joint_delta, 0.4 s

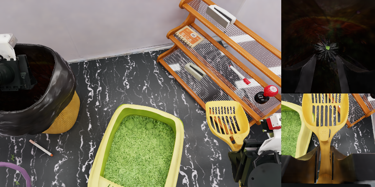R joints 48 53 77 -82 38 45, 173 -244 298, 75 -12 -65, -16 -99 0, 24. L joints 2 119 125 -55 8 9, 516 311 237, 66 -12 -74, -16 -99 2, 47. Camera 150 -7 743, 44 -7 -89, -17 -98 -1

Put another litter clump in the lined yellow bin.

R500500500500500500476 L500496503503498503501
